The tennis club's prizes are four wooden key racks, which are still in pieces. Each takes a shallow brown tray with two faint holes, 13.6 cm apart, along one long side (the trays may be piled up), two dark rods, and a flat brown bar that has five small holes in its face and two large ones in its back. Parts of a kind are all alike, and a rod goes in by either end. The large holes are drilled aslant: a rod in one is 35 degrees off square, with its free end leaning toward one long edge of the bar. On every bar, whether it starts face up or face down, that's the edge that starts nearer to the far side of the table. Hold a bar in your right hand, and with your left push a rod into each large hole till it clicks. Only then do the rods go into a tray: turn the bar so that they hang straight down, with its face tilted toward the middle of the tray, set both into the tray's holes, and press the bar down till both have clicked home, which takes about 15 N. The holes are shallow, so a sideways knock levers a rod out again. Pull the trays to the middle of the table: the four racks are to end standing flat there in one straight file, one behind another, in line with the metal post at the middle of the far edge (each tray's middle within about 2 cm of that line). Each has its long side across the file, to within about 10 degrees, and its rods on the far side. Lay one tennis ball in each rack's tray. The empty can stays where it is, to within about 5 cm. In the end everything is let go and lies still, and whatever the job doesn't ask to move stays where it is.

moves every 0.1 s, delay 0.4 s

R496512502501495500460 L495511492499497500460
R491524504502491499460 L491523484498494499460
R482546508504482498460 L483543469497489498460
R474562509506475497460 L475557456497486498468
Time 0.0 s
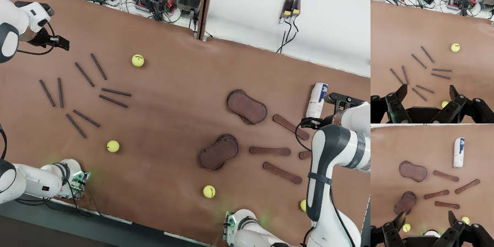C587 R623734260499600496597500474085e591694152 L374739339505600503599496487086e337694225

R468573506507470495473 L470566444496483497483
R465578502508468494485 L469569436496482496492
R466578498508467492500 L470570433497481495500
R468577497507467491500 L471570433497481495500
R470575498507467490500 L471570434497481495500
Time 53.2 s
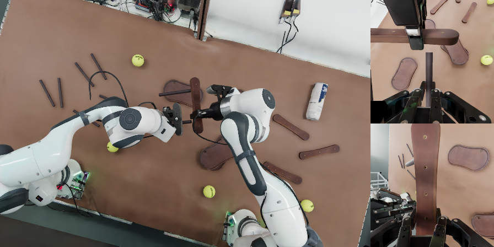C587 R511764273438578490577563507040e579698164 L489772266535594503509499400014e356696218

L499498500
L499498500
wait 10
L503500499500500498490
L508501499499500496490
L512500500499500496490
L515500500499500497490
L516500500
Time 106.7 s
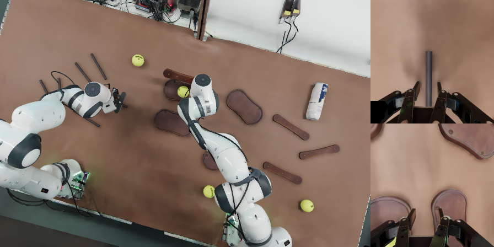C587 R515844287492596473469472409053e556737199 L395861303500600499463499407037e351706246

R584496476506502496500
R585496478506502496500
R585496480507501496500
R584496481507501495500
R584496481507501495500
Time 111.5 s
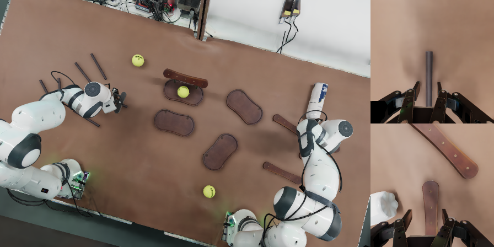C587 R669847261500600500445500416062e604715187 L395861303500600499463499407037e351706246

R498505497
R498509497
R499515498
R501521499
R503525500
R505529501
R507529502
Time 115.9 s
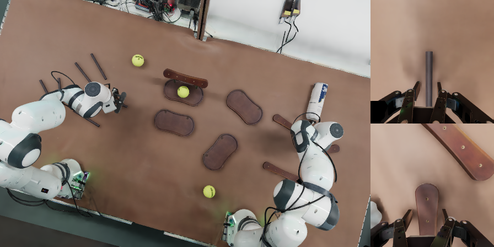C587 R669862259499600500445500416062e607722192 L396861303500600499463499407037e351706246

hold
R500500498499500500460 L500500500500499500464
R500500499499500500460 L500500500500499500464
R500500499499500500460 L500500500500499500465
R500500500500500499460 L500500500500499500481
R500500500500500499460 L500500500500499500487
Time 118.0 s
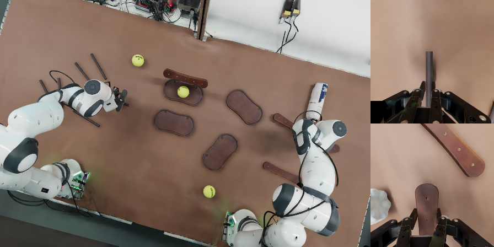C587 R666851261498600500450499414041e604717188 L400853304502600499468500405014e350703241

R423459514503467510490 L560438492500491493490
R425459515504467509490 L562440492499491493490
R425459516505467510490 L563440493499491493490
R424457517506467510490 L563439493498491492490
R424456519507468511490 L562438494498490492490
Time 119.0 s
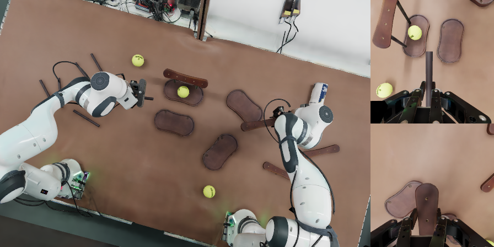C587 R610815271476597497521502402041e592701170 L444802301521598501489503401014e349695224

R423454528512470512490 L560462501497494496490
R422453528513470513490 L556469504498496497490
R422453528513470513490 L553474506499497499490
R423453528514470513490 L543482508
R423454529514471513490 L534488509
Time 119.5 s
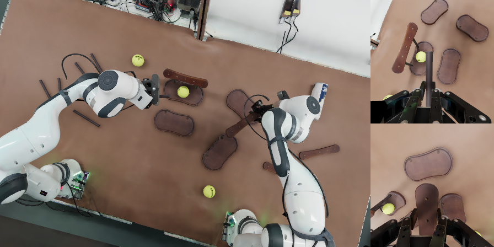C587 R581800278464593497555518418041e588699168 L466781298531595502501502400014e352696225

R422455531515471514490 L521494509
R422457533515471514490 L511498509503500502490
R422459535516472514490 L504499508503500502490
R422459536516472514490 L500499507503500503490
R427462535516474513490 L499499506504500503490
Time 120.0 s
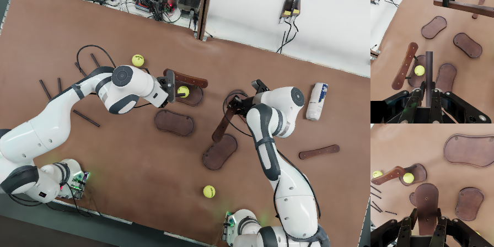C587 R555785283455589497575536444041e585699168 L482772297535594499504498400014e359701231

R432464533515476513490 L499499506504500503490
R445470530512481511490 L500500504503500502490
R457474527510484510490 L501500502
R474482522506490508490 L501501502
R486487519504493507490
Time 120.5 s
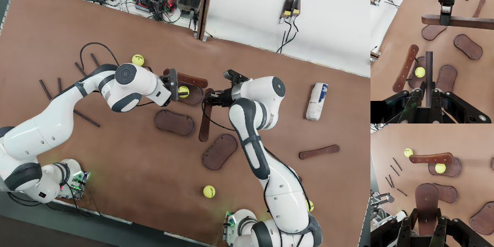C587 R523769290444583497582555484041e581703174 L484771298534594500504498400014e361702234

R494491515502496506490
R496493513501497506490
R497493511500497505490
R497493511500498505490
R498493512501498505490
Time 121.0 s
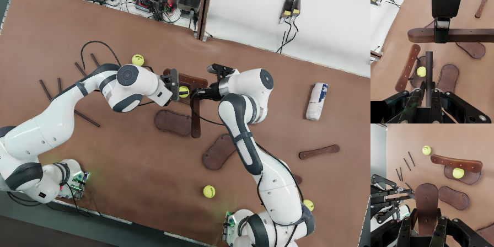C587 R511764295440580497580560501041e578707180 L485771299533594502504500400014e361703234

R499492511501499504490
R499491508
R499492504
R498494500
R498497498
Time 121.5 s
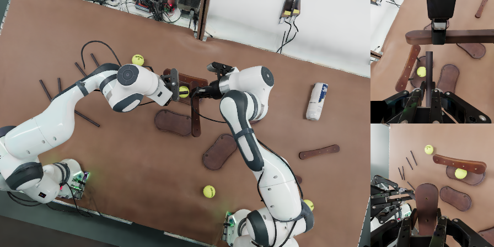C587 R510764296437578495578563502041e578709182 L485772299533594501504500400014e361703234

R499500497
R501501497
R501501498
R502501498
R502501498
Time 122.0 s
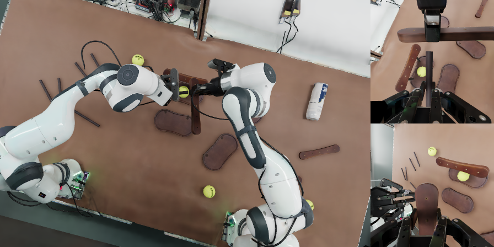C587 R510761298436576495576565504041e579710184 L485772299533594502504500400014e361703234

R501501498
R501501498
R502501498
R501501498
R501501498
R501501498
R501500498
R501500498
R501499499
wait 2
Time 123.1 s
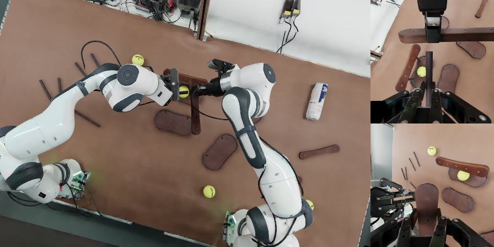C587 R510762298436576495576565503041e579710184 L485772300533594502504500400014e361703234

hold
hold
hold
hold
hold
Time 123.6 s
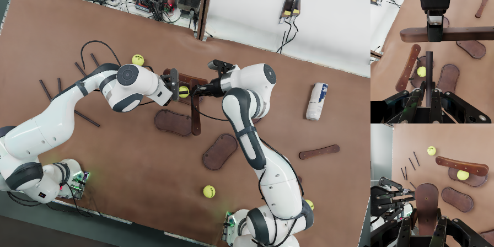C587 R510761298436577495577564503041e579710184 L485771300533594502504500400014e361703234

hold
L503498500499500502490
L507496501498501505490
L512494502498501504490
L519494505
L523498508
L522502509
L520503509
L518503509
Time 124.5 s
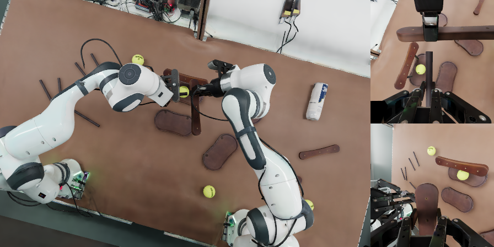C587 R510762298436577495577564503041e579710184 L484769298529596500503499400014e362703234

L514501508
L511499507
L506496507
L502494507
L502493507
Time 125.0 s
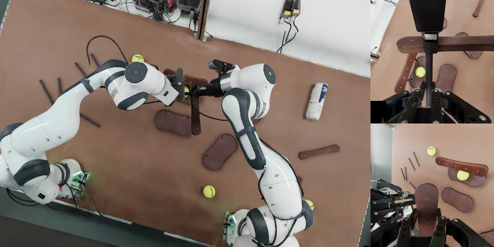C587 R510762298436577495577564503041e579710184 L489769298529596499502498400014e366706237

L502492506
L504493506
L506494506
L510496506
L513497506
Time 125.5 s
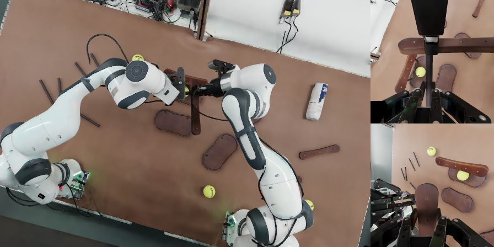C587 R510761298436577495577564503041e579710184 L489767299529596499502498400014e367707237

L513498506
L514500506
L515502506
L515502506
L515501506
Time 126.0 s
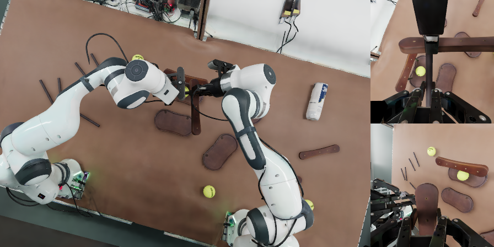C587 R510761298436577495577564503041e579710184 L488767299528596499502498400014e367707237

L514501506
L513500507
L513500507
L512499507
L512499506
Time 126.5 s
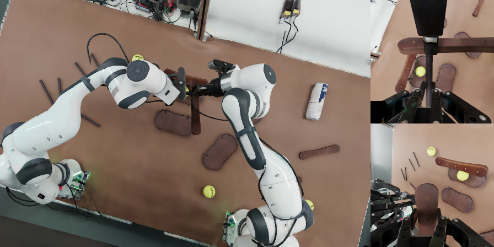C587 R510762298436577495577564503041e579710184 L489767298528596498502498400014e367708238

L511498505
L508497503
L503499500
hold
hold
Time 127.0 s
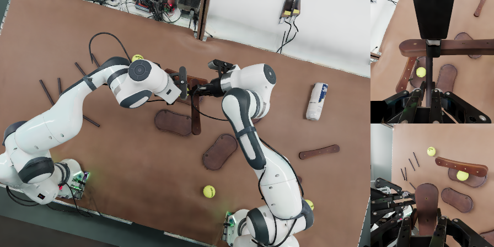C587 R510762298436577495577564503041e579710184 L491768300528596499503498400014e368709238

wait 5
R490500497500499501490 L508495499500500497490
R482501494499498502490 L516492498501500495490
R481501494499498502490 L517492498501500495490
R483501495499498503490 L516493498501500495490
R482501495499498503490 L516493498500500495490
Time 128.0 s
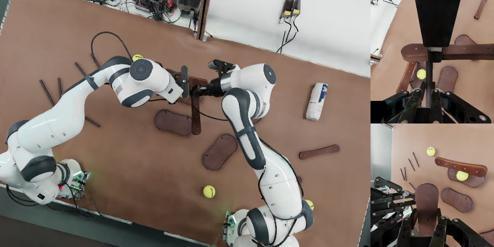C587 R510762298436577496577564503041e579710184 L492767300529596499503498400014e370710239

R482501495499498503490 L516493498500500495490
R482501495499498503490 L516493498500500495490
R482501495499498503490 L516493498500500495490
R482501495499498503490 L516493498500500495490
R489501497499499502490 L510496499500500497490
R495501498500500501490 L504498500500500498490
R498500499 L501499500500500499490
R499500499 L497500500500500500490
R499500500 L494501500
R500500500 L491501500500500501490
L490502500
L493501500
L496500500
L496500500
L496500500
L496500500
L496500500
L496500500
L496500500
L496500500
L497500500
L497500500
L497500500
L498501500
R502501500 L498501500
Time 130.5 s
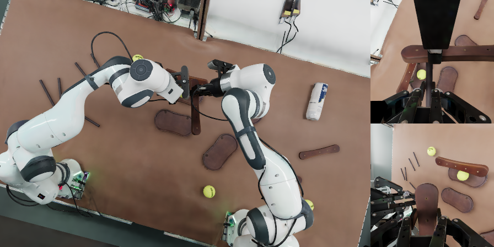C587 R510762298436577495577564503041e579710184 L493767300529596500503499400014e369710239

R502501500
R502501500
R502501500
R502501500
R502500500
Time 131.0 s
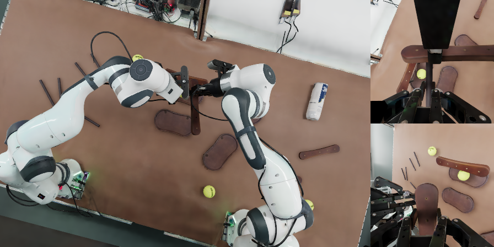C587 R509762298435576495576565503041e579710184 L492767300529596500503499400014e369710239

R502500500
R503500500
R503500500
R494501498 L511496500500500499490
R486501496499499501490 L523491499500500496490
R486500496 L523491499500500496490
R486500496 L524491499500500496490
R487500496 L524492499500500495490
R487500496 L524492499500500495490
R486502496499499501514 L524492499500500495490
R485503496499499501505 L524492499500500495490
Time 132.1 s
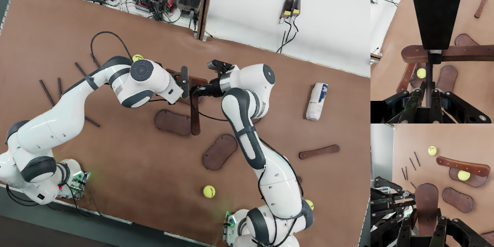C587 R509762298435576495576565503041e579710184 L492767300528596500503499400014e370710239

R480505493500500501506 L521493500500501496490
R476507490 L516494499500501497490
R480505481501501502500 L506500501
R484501472501500503500 L499505503499500501490
R488498457501500503500 L498504504
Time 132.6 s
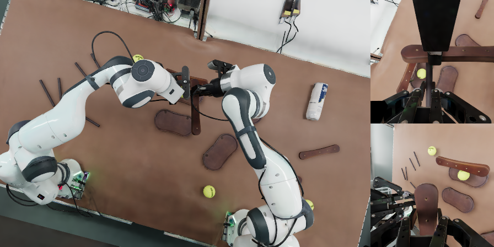C587 R509763297435576495576565503046e579709183 L494766300528596500503499400014e371710239

R492495446501500503500 L496504504499500501490
R498490441 L496504504
R503487440501502502500 L496504504
R506486448 L496504504
R507487456 L496504504
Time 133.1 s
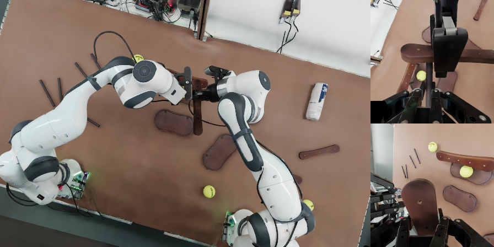C587 R506767292434574494574567503046e579706179 L495766299529596500503499400014e372711239

R506489470 L496504504
R503490481 L496503504
R500492490 L497501502
R498492496 L498499500
R498493499502501501460 L499498498
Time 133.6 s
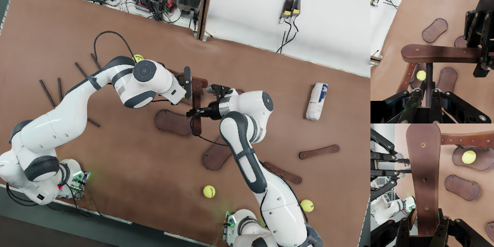C587 R508766274432573493573568502046e580697164 L495766300528596500503499400014e372711240

R499493500502501501460 L500499497
R498492500502501501460 L500499498
R498491500502501501460
R498491500502501501460
R498491500502501501460
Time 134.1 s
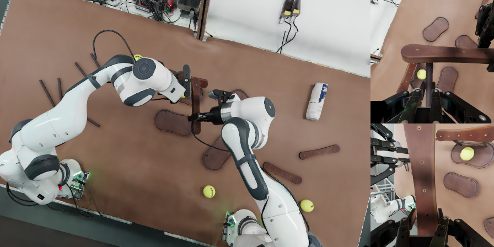C587 R509766271433574494574568502043e580696159 L494767301528596499504498400014e372712240

R498491500
R498492500
R498492501
R497494501 L499502499
R497494501 L498503499
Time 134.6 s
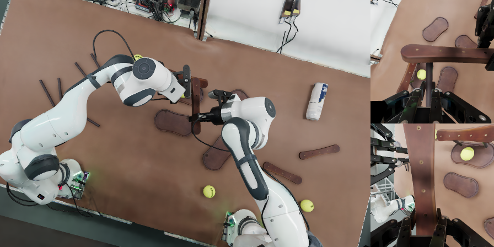C587 R509766270432573494573568502041e580696159 L494767301528596499503498400014e372712240

R497495501 L498504499
R497496501 L498504499
R497496501 L498504499
R497497501 L498504499
R498497501 L498504499
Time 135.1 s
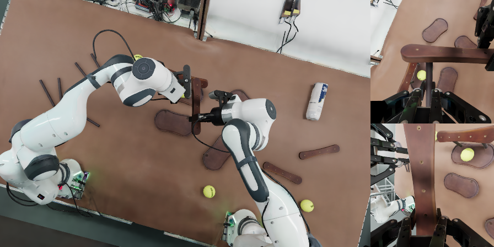C587 R509765270432573495573568502041e580695158 L494766300529596499502499400014e372712240

R498498501 L499504499
R498498501 L499503499
R498499501 L499502499
R498499501 L500502499
R499499501
hold
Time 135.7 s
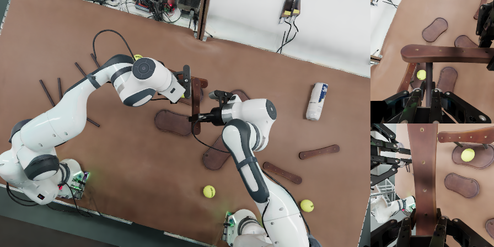C587 R509764270432573495573568503041e580695157 L494766300528596499502498400014e371712240

hold
hold
hold
L501500499501499500532
L501500499501499500532
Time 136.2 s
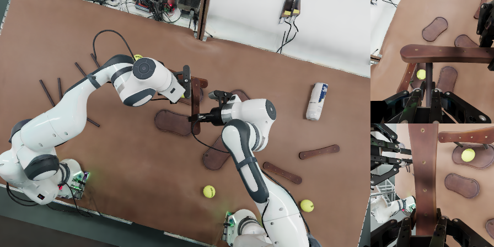C587 R509764270432573496573568503041e580695157 L494767300528596499502498400014e371712240

L501500499501499500532
R502503500 L501498500501499500521
R506508499 L502494502501499499509
R507510499 L502493503
R506510498 L502493504
R504509498 L501494503
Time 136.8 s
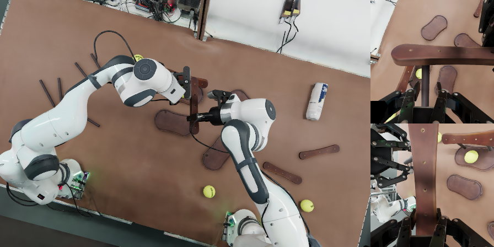C587 R507761271431572496572569505041e580695157 L493768300527596498502498400042e371712240

R503507498 L501496503
R502505499 L501498502
R501502500 L501500502
hold
L494491501
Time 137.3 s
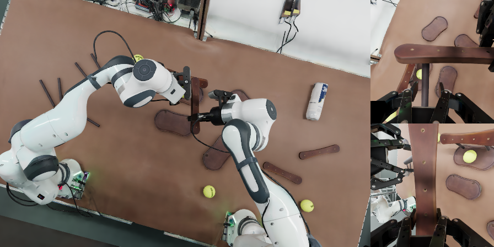C587 R508763271431572496572569504041e580695157 L494767300528596499503498400046e371711240

L487480500
L470461505499498501500
L454446508498496501500
L442458526495488502491
L438477540492480502491
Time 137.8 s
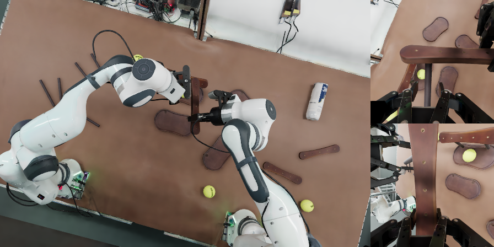C587 R508764270431573496572569503041e580695158 L493766301528596500503499400046e371711240

L441507550488474502491
L447530554486471502500
L449545551486469502500
L451550547486468502500
L450552542487467501500
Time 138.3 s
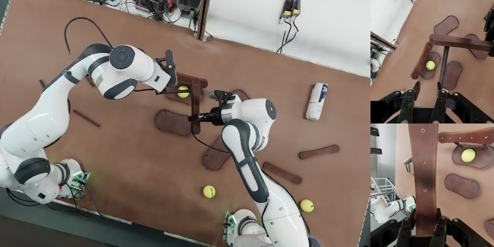C587 R509764270432573496573568503041e580695158 L477751312525597505518501402037e365707238

L449551539488466500500
L445552535489465500500
L443553531490465500500
L441554526491465500500
L440556521491465500500
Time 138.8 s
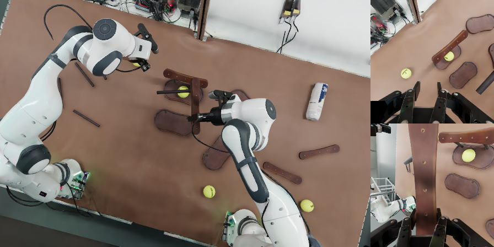C587 R509764270432573495573568503041e580695158 L454766334517599504557493418037e361708244

L438557516492464500500
L437557512492464499500
L435557507493464499500
L434556504494465499500
L434556500495465500500
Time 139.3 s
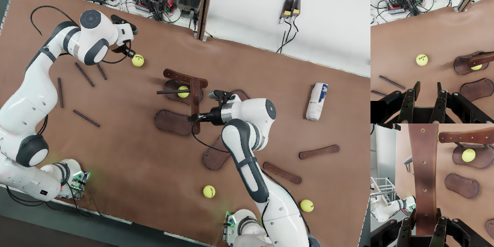C587 R509764270432573495573568503041e580695158 L430785350510599503588493453037e356709248

L434556496495465499500
L434556493496466499500
L433556491496466499500
L435557489497467499500
L438559488497468499500
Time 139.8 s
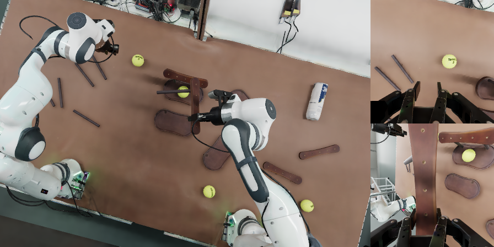C587 R509764271432573495573568503041e580695158 L403807358504600502600496498037e352709251

L453560489498474498500
L467560490498479498500
L484551492498487497500
L495542493498492497500
L502526494498495496500
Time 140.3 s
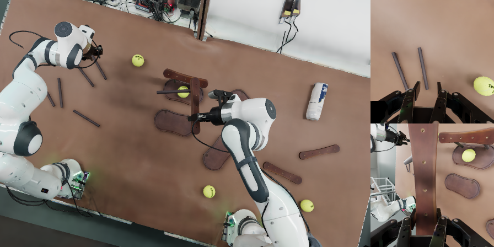C587 R508764271432573495573568503041e580695158 L376827358498600502592501538037e348710253

L504515495498496496500
L504507495499497496500
L504504496499498496500
L504504495499498496500
L504504494498498496500
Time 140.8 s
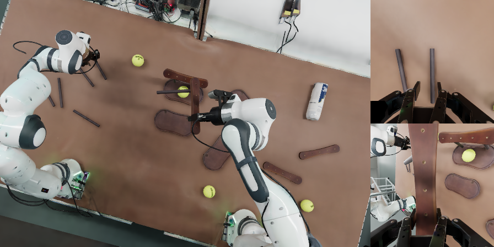C587 R508764271432573495573568503041e580695158 L369843357497600501587502550037e348713257

L503504495499499496500
L501503495
L500503497
L500501498
hold
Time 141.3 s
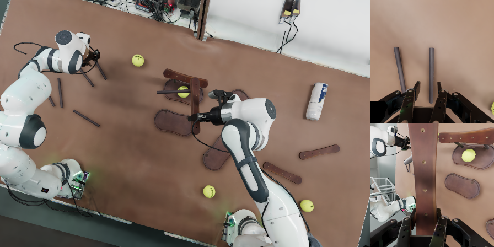C587 R508764271432573495573568503041e580695158 L370843357499600501585501552037e348714257

hold
L501498499
hold
hold
hold
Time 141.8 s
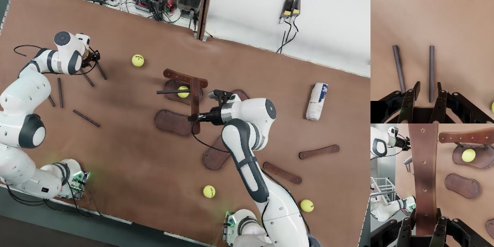C587 R508764271432573495573568503041e580695158 L370844356501600500585499552037e348714258

hold
hold
hold
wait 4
L499506502
L499511503
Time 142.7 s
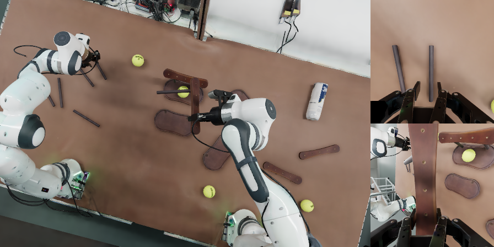C587 R508764271432573495573568503041e580695158 L370844356501600500586499552037e348713257

L498519506
L498527508
L498533511
L498536512
L500533513
L501529514
L502523515
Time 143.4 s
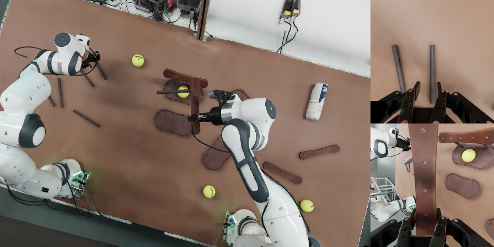C587 R508764271432573495573568503041e580695158 L369847356501600500586499552037e348714258

L503520515
L503517514
L503516513500500500500
L503514512
L503513512
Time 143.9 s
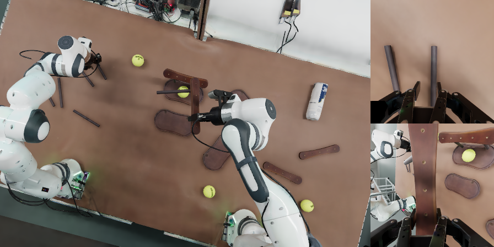C587 R508764271432573495573568503041e580695158 L368856356501600500586499552037e349719262

L503512512
L503511511
L503510511
L503509510
L503508510
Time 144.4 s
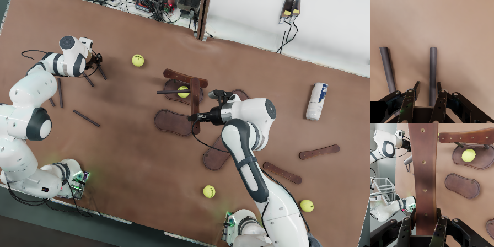C587 R508764271432573495573568503041e580695158 L368859357500600500586500552037e349721264

L503508510
L503508510
L503508509
L502506506
L501504503
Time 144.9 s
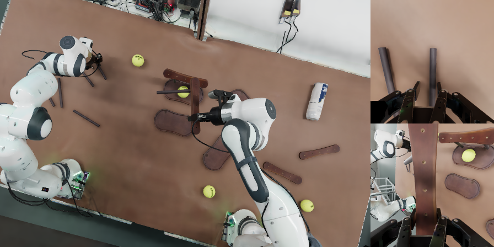C587 R508764271432573495573568503041e580695158 L368859358500600500585500552037e349721265

hold
L500498499
L499497498
L499497497
L499497497
